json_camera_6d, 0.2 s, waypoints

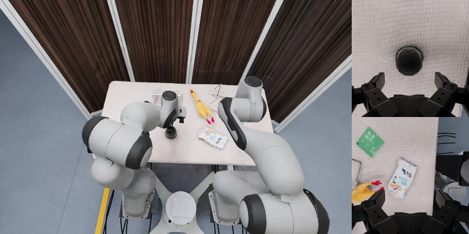R 301 30 1062, 0 52 86, -3 86 -52, 85. L -34 55 1237, -1 48 88, -3 88 -48, 85. Camera 1241, 2 -49 -87
{"right": {"position": [0.301, 0.030, 1.062], "rotation": [0.999, 0.029, -0.014, -0.032, 0.856, -0.517], "gripper": 0.085}, "left": {"position": [-0.034, 0.055, 1.237], "rotation": [0.999, 0.032, -0.007, -0.031, 0.876, -0.481], "gripper": 0.085}}

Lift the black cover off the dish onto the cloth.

{"right": {"position": [0.301, 0.030, 1.062], "rotation": [0.999, 0.029, -0.014, -0.032, 0.856, -0.517], "gripper": 0.085}, "left": {"position": [-0.031, 0.058, 1.243], "rotation": [0.999, 0.035, -0.001, -0.031, 0.873, -0.486], "gripper": 0.085}}
